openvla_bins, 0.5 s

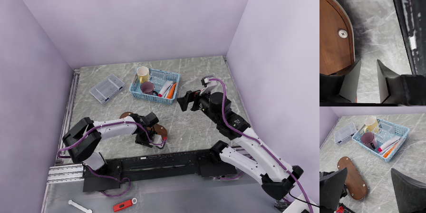R 126 -45 759, -51 -60 62, 85 -24 46, 88. L -89 198 934, 22 58 79, -35 80 -49, 34. Camera 940, -2 -47 -88

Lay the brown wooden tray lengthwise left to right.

128 128 128 128 128 128 255 128 127 129 131 129 126 97
